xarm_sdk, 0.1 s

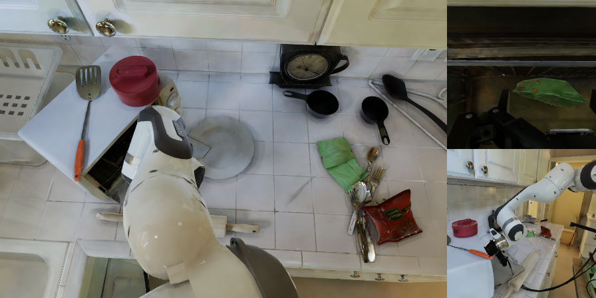R 691 304 98, 60 70 -37, -76 65 0, 87. Camera 261 16 887, 41 -3 -91, -8 -100 -1
arm.set_servo_cartesian([691.3, 304.5, 98.4, -179.5, 68.1, -130.0])
arm.set_gripper_position(848)

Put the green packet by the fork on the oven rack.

arm.set_servo_cartesian([654.0, 264.6, 114.7, -179.7, 62.6, -130.1])
